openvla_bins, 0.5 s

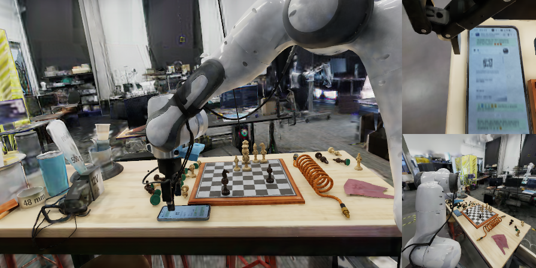R -81 221 789, 10 97 24, 13 -25 96, 88. Camera 441, -10 -96 -24

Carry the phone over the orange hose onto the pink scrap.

130 143 133 128 128 128 255
